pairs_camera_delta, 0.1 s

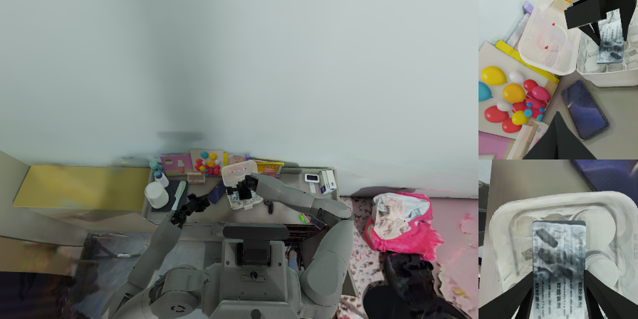R 9 214 1375, -28 49 83, -18 -87 46, 48. L -180 196 1267, 56 -39 73, 41 90 16, 0. Camera 1426, 1 -46 -89

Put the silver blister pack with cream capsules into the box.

R: position x=-3 y=+1 z=+2 rotation rx=+0.1 ry=-0.4 rz=-0.3 grip=-5 | L: position x=+0 y=+0 z=+0
